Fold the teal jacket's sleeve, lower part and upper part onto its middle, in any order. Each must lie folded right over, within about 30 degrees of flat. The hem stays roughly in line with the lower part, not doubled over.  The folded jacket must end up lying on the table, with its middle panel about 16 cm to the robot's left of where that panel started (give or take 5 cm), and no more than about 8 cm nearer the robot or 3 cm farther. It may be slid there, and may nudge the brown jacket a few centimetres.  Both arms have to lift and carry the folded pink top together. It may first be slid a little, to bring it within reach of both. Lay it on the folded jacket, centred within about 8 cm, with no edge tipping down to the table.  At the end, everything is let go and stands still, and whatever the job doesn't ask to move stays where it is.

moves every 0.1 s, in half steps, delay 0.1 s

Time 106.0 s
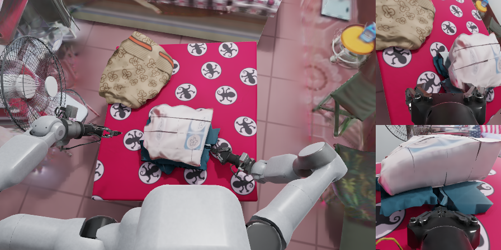C571 R523814328424545547553502585000e608696284 L418767335552582524582459461088e356658244

R506488511e511494488
R504486509e513494487
R507490504
R507494497
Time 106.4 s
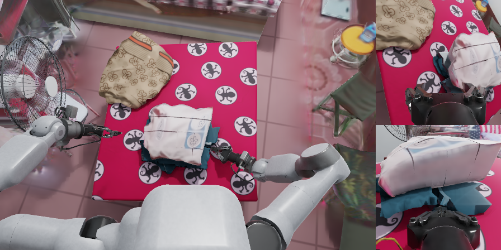C571 R523813329424545547554502584000e609695283 L418767335552582524582459461088e356658244

R514496493
R517500487
R522502482
R527502479
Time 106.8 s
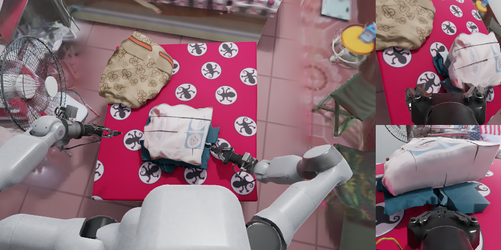C571 R526812327424544547553501585000e611694280 L418767335552582524582459461088e356658244

R534498477
R532496476
R527494481
R514496491
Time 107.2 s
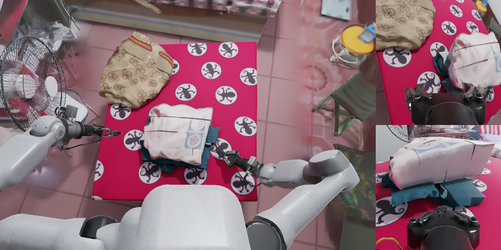C571 R532812323424545547553501584000e614693276 L418767335552582524582459461088e356658244

R512496492
R512494490
R514496491
R512496492
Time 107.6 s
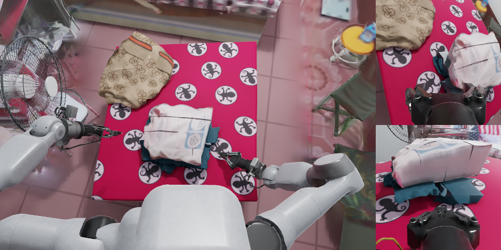C571 R534811321424545547554501584000e616692273 L418767335552582524582459461088e356658244

R512496492
R512498490
R512498492
R507498495
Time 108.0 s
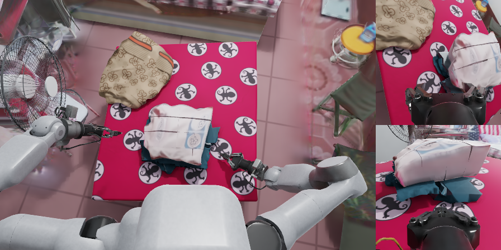C571 R536810320424545547554501584000e618692271 L418767335552582524582459461088e356658244

R504498499
hold
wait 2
R492508510500508498500
R479516522498516498500
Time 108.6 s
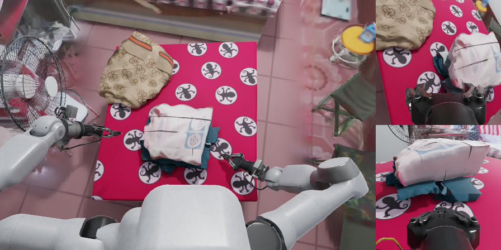C571 R537811322426545550556500583000e617692272 L418767335552582524582459461088e356658244

R467518517496516499500
R471520518497516497500
R472520516497512497500
R470516516498510498500
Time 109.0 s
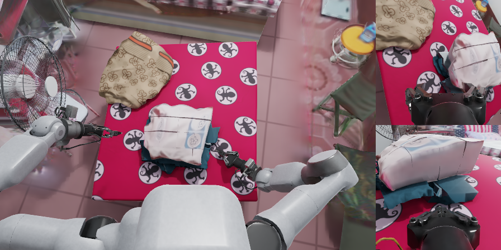C571 R530814327433547558566501575000e612695279 L418767335552582524582459461088e356658244

R476510515498508498500
R477506511
R478504516500502500500
R477502520500504500500
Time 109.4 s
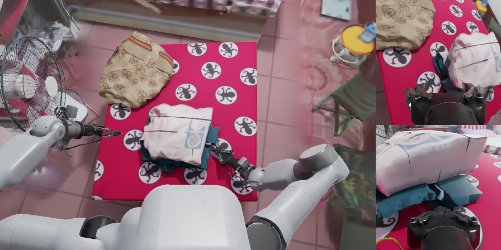C571 R526816330436548560569501573000e608696283 L418767335552582524582459461088e356658244

R484502517
R486502515
R493500515
R498496516
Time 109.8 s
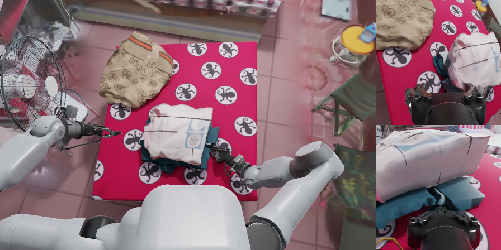C571 R523816333437549561570501572000e606697285 L418767335552582524582459461088e356658244

R502492517
R502490519
R501488515
R502488511
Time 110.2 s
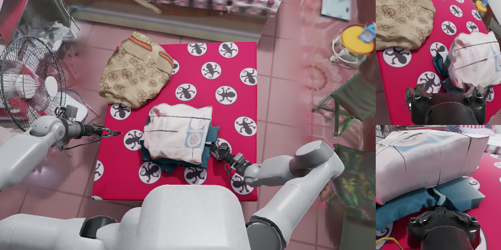C571 R524815334437549560569501572000e606696286 L418767335552582524582459461088e356658244

R500486508
R499486506
R499490504
R499494504
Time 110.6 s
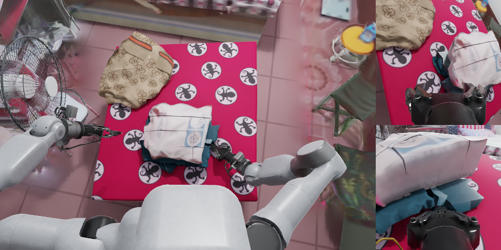C571 R524814335437548561570501572000e607695285 L418767335552582524582459461088e356658244

R499496504
R499496504
R499496504
R499496504
R500496502
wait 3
R500496500
R500492500
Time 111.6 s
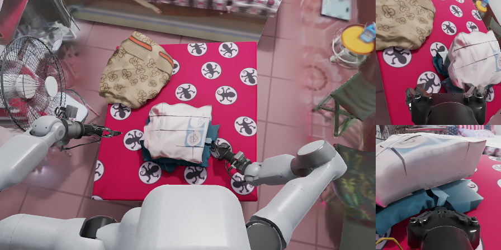C571 R524813335437548561570501572000e607694285 L418767335552582524582459461088e356658244

R500490502
R500490502
R500494500
hold
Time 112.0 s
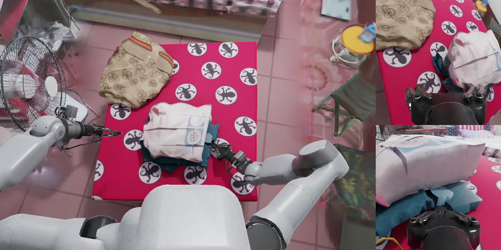C571 R524811336437548561570501572000e608693285 L418767335552582524582459461088e356658244

hold
hold
R498508498
R500516498
R502520498
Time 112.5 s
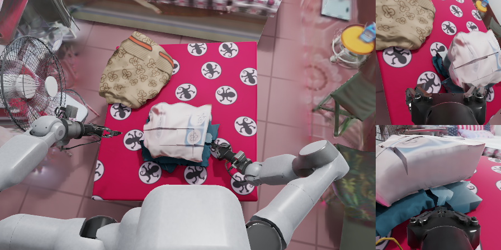C571 R524812335437548561570501572000e607694285 L418767335552582524582459461088e356658244

R502520498
R507514495
R512512490
R520508482
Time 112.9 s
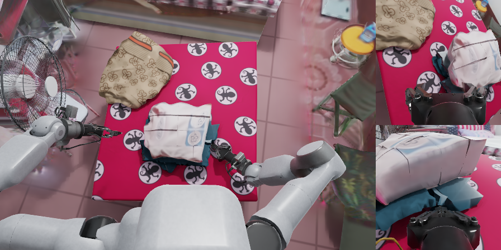C571 R524814335436547561569501572000e607696285 L418767335552582524582459461088e356658244

R530506476
R538500467
R541494462
R551476462497496497514e543462452
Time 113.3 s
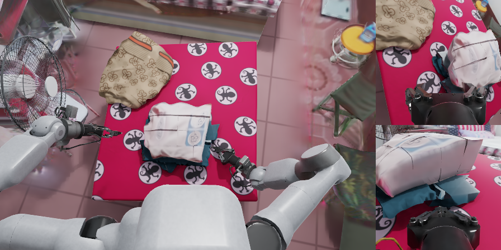C571 R531813329436547561569501572000e612692280 L418767335552582524582459461088e356658244

R556462461493490492512e552438440
R560448468492486490525
R556440467492482490518
R548436478494484489531
